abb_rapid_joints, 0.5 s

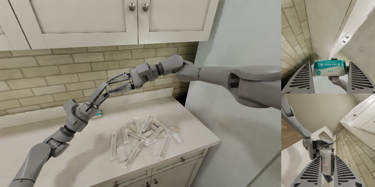R joints 38 -24 -103 -54 58 49 58, 538 176 401, -20 94 -28, 62 34 71, 38. L joints 56 25 -13 -95 -82 34 -56, 549 188 392, 54 -64 55, -74 -5 67, 115. Base. Camera 52 22 651, 86 1 -50, 1 -100 -1
T_ROB_R: MoveAbsJ [38.4,-23.9,-102.5,-54.4,57.9,49.2,57.8], vmax, fine, tool0;
T_ROB_R: g_MoveTo 37.7;
T_ROB_L: MoveAbsJ [56.0,24.6,-13.1,-95.0,-81.6,33.8,-55.9], vmax, fine, tool0;
T_ROB_L: g_MoveTo 115.3;
Set_base [0.0,0.0,0.0];

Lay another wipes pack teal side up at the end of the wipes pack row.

T_ROB_R: g_MoveTo 33.2;
T_ROB_L: MoveAbsJ [55.8,24.5,-12.8,-94.5,-81.2,33.4,-56.4], vmax, fine, tool0;
T_ROB_L: g_MoveTo 95.8;
